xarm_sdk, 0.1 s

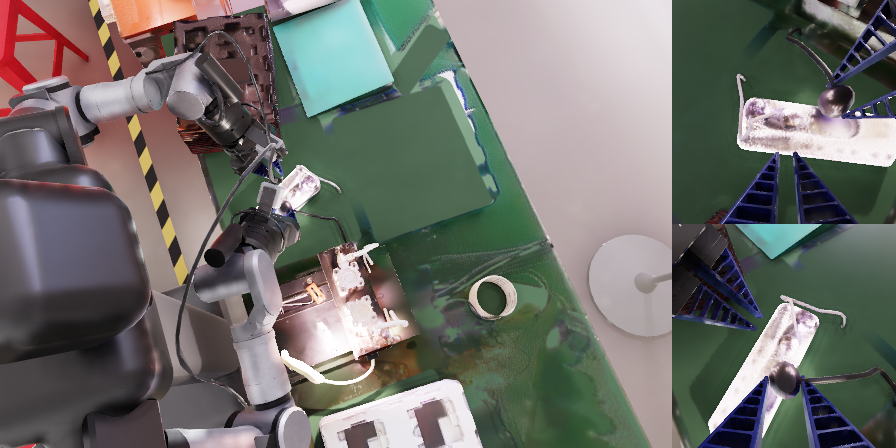R 300 142 81, 41 58 -70, 81 -58 -1, 33. L 314 223 74, 36 -50 -78, -82 -57 -1, 16. Camera 295 -198 1122, 9 25 -96, 94 -35 0
right.set_servo_cartesian([300.2, 142.2, 81.0, -179.6, -45.4, 54.1])
right.set_gripper_position(274)
left.set_servo_cartesian([313.7, 223.2, 74.1, -179.5, -38.3, -55.3])
left.set_gripper_position(134)

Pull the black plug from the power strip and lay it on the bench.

right.set_servo_cartesian([318.8, 136.1, 80.0, -179.9, -45.0, 50.4])
right.set_gripper_position(3)
left.set_servo_cartesian([311.5, 230.8, 90.1, -179.1, -38.6, -55.6])
left.set_gripper_position(194)
